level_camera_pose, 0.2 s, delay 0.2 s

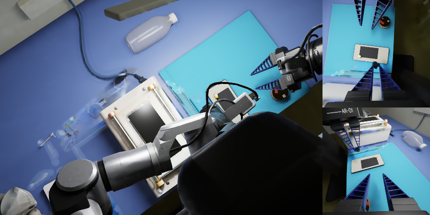R 264 1095 243, -80 54 -25, -30 0 95, 40. L 177 1084 132, 36 88 30, 64 0 -77, 19. Camera 1162, 0 99 15, 100 0 0
R566774311420554475470500595040 L544771283536588530564500423019

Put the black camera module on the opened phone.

L552783282543584533556504417000
